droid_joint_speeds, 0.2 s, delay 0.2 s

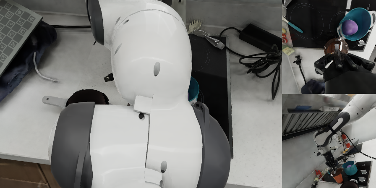R joints -4 46 14 -60 -10 104 -85, 754 59 104, -3 1 -100, -100 -7 3, 12. Camera 77 -34 758, 64 10 -76, 14 -99 -1

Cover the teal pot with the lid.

[-0.11, -0.39, -0.23, -0.63, 0.18, 0.28, 0.87, 1.00]
